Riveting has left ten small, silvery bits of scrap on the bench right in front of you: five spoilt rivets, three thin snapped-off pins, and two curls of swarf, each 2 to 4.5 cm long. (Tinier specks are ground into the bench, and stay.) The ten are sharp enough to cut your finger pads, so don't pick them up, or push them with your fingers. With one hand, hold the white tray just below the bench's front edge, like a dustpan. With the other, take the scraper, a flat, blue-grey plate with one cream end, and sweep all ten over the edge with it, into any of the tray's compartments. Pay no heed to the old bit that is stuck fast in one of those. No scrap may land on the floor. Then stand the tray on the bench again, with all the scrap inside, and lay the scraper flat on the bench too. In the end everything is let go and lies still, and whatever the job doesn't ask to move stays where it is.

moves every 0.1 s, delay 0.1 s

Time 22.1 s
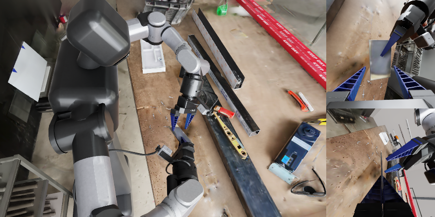C551 R519697365494531595547417530004e471642265 L518695373480576438431444454087e491625461

L500496503
hold
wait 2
L501498503e499500502
L503497512497500499500e495502512
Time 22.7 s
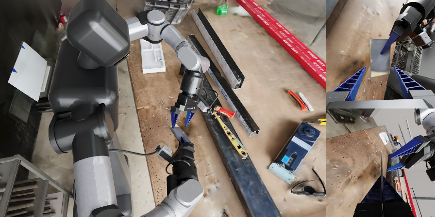C551 R519697365494531595547417530004e471642265 L518693374480576438431444454087e490625465

L506497526494498498500e488505525
L507499540492497498500e480508536
L506498551491497496500e472508543
L504499561492496494500e463506547
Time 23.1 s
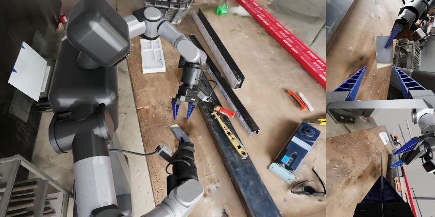C551 R519697365494531595547417530004e471642265 L521692389486569429428443459087e482626476

L499499569493495492500e455503548
L493500573495495490500e448498546
L487501575498495490500e444492540
L481500573500496489500e444487532
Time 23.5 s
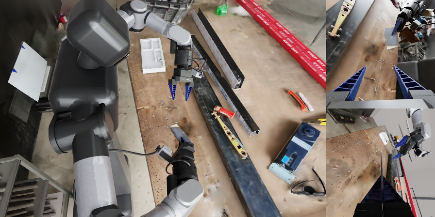C551 R519697365494531595547417530004e471642265 L519691419500565424423452459087e463625494

L477498569502497489500e445482525
L474497561504498491500e450479517
L475497551506499492500e458478510
L477497541506500494500e467479505
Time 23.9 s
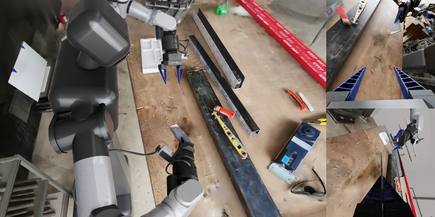C551 R519697365494531595547417530004e471642265 L510689444512568428417466455087e444618502

L482497529504501496500e477483502
L488498516503501498500e487490500
L494500506e494496500
L498501501
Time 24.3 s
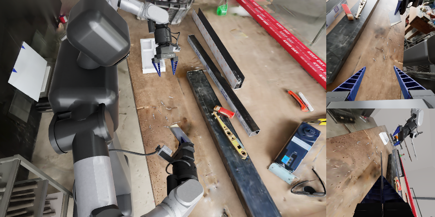C551 R519697365494531595547417530004e471642265 L505688452514571431416472454087e436613503

hold
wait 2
L500502503e500501500
L501505512502501498500e499501500
L501509524504502496500e497503501
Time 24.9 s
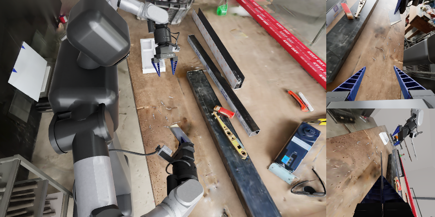C551 R519697365494531595547417530004e471642265 L505689454514571431415474455087e435613503

L500513536507504494500e496504501
L498516547509505493500e495504501
L495518555510505494500e494505501
L489519563512506494500e493505501
